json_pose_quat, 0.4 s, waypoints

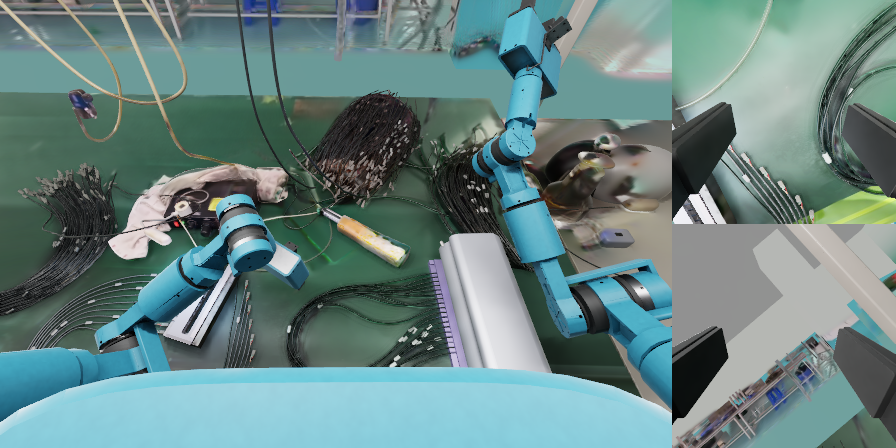R 769 -395 530, 88 -29 37, 2 -76 -65, 72. L 429 115 108, 17 -12 -98, -57 -82 0, 72. Base. Head 0 52. Camera 63 2 762, 62 0 -78, -1 -100 0
{"right": {"position": [0.769, -0.395, 0.530], "rotation": [0.186, -0.479, 0.290, -0.807], "gripper": 0.072}, "left": {"position": [0.429, 0.115, 0.108], "rotation": [0.031, 0.949, -0.298, 0.101], "gripper": 0.072}, "base": [0.000, 0.000, 0.000], "head": [0.000, 0.905]}

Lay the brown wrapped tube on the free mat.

{"right": {"position": [0.768, -0.396, 0.531], "rotation": [0.186, -0.479, 0.289, -0.808]}, "left": {"position": [0.428, 0.114, 0.108], "rotation": [0.029, 0.949, -0.298, 0.102]}, "base": [0.002, -0.005, -0.018], "head": [0.000, 0.904]}
